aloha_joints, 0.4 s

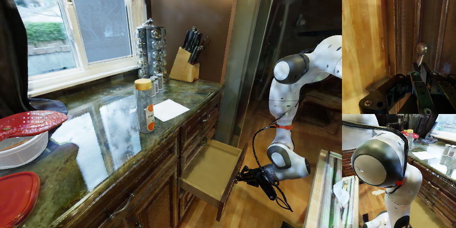R joints -35 78 0 -118 142 122 -102, 358 -137 -448, 69 13 -71, 70 11 71, 11. Camera 205 604 338, 61 -63 -48, -72 -69 0
[-0.617, 1.355, 0.000, -2.056, 2.480, 2.129, -1.788, 0.13]

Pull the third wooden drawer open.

[-0.618, 1.356, 0.003, -2.055, 2.495, 2.136, -1.803, 0.00]
